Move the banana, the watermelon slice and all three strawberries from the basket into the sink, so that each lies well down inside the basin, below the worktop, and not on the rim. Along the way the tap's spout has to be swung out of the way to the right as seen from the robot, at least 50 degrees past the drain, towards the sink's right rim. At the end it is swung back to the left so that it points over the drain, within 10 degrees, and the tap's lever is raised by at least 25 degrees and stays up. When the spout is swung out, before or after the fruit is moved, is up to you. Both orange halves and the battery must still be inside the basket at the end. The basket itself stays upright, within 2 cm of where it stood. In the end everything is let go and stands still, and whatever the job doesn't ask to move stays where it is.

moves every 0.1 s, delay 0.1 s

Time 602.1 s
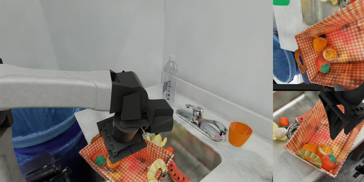C529 R473593331478584549541554426062

R501502499
R501502499
R501502499
hold
hold
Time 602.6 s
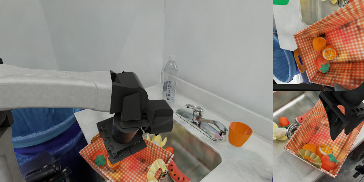C529 R473594331478585548541553426062

R498512501496499507500
R495523502493498515500
R490535507492498518500
R486541512493498517500
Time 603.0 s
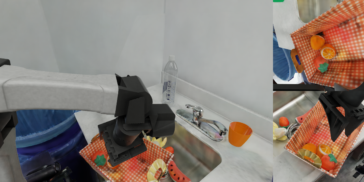C529 R472599331469584544537554424062

R488528511495499510500
R491524513498500504500
R495524514
R496521512
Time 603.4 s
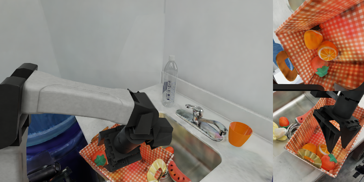C529 R467608333460582540533554422062

R497519514
R500516515501502497500
R499514513501502498500
R498512513
